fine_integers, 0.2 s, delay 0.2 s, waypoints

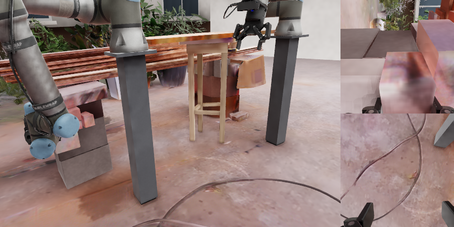R -207 62 686, -8 33 -94, 97 26 1, 87. L 229 798 418, 97 -23 -1, 0 -1 100, 57. Camera -904 840 789, 82 -46 -35, -51 -86 -5
-20705,6168,68627,-17394,-22667,-3089,8739,22879,79825,41796,13226,10334,10376,5678

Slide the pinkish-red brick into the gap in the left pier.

-20702,6173,68559,-17545,-22677,-3148,8760,23192,79874,41661,13247,10328,10382,1634
